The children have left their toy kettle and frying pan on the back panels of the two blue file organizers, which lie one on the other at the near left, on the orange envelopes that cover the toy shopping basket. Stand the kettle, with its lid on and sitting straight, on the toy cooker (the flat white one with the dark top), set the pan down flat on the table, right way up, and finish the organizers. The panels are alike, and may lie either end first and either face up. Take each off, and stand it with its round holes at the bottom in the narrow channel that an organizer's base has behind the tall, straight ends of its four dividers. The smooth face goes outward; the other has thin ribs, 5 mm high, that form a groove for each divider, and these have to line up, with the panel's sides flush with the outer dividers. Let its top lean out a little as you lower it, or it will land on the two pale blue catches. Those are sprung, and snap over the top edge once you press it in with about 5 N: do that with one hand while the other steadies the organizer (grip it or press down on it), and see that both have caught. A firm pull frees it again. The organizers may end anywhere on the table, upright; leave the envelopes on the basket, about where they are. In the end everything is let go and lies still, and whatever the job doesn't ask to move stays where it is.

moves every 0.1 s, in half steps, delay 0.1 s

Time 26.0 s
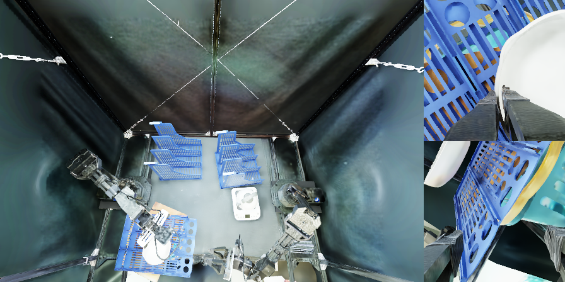C564 R501739225406507532523585548053 L457727244532586461447483417002

L592488537498480498499
L565492526498486498499
L565490528498486496499
L573490529498486496499
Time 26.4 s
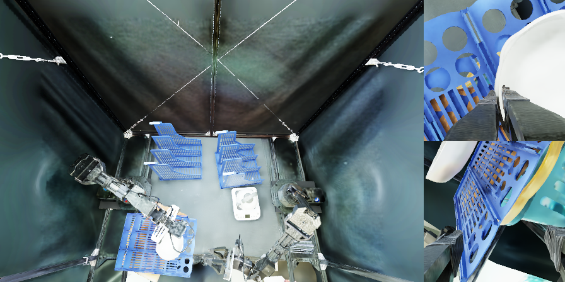C564 R501739225406507532523585548053 L469727248535587464454483413002

L588488539498482496499
L565488532498486496499
L563490532498488496499
L572490535500488496499
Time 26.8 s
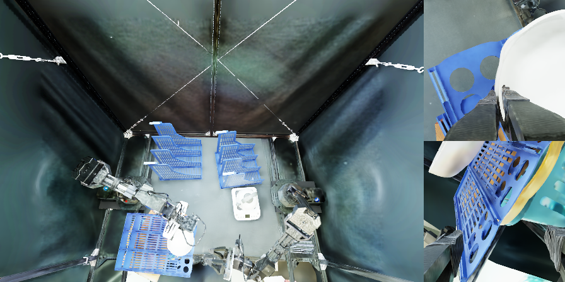C564 R501739225406507532523585548053 L479727252537587467460483410002

L587490544500484496499
L562490536498488496499
L562492536498488496499
L570492539498486496499
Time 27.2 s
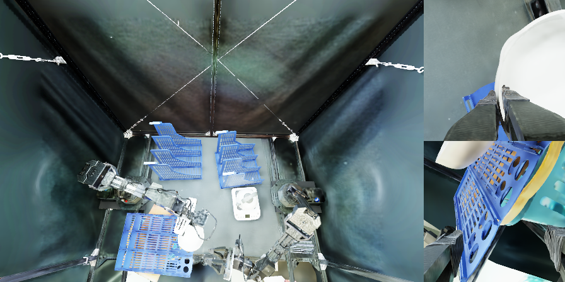C564 R501739225406507532523585548053 L490728257539587469465483408002

L583494546500484496499
L560492538500488496499
L558498540500488496499
L565506544498488496499
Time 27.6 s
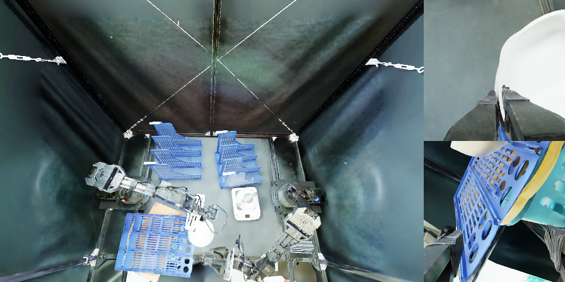C564 R501739225406507532523585548053 L500729261541587472471483406002

L576510553498486496499
L570524557497486494499
L562534556499486494499
L554540555499488494499
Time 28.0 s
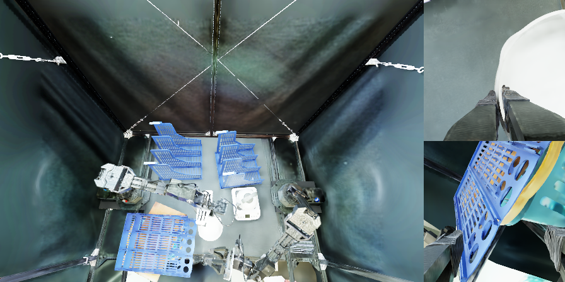C564 R501739225406507532523585548053 L510735267542587474477482404002

L539548552499490494499
L527556552499490494499
L515568553500490498499
L505570548498490498499
